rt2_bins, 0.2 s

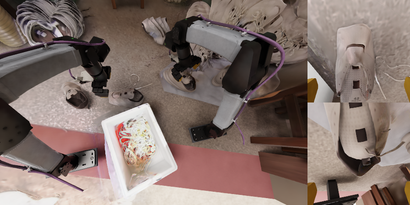R 331 -283 206, -18 -44 -88, 41 -85 34, 93. L 341 160 168, 2 0 -100, 99 -16 2, 93. Camera 52 11 669, 29 -15 -95, -20 -98 10

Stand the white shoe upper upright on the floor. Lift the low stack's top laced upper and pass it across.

0 128 128 128 127 128 128 0 128 128 128 127 128 128 0
